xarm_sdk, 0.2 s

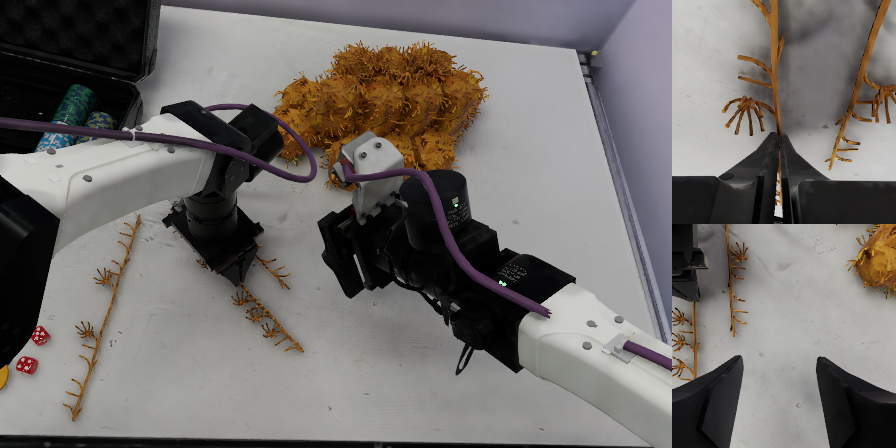R 299 -105 124, 64 48 -60, 61 -79 2, 55. L 302 31 17, -1 1 -100, 65 -76 -2, 3. Camera 3 1 717, 47 -14 -87, -5 -99 13
right.set_servo_cartesian([298.5, -105.4, 124.3, 178.2, -52.8, 39.2])
right.set_gripper_position(511)
left.set_servo_cartesian([301.9, 30.6, 17.3, -179.0, 0.0, 40.8])
left.set_gripper_position(31)

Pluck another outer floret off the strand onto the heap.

right.set_servo_cartesian([250.2, -46.9, 107.0, 180.6, -58.6, 37.7])
left.set_servo_cartesian([302.0, 30.5, 17.4, -179.1, -0.1, 40.9])
left.set_gripper_position(0)
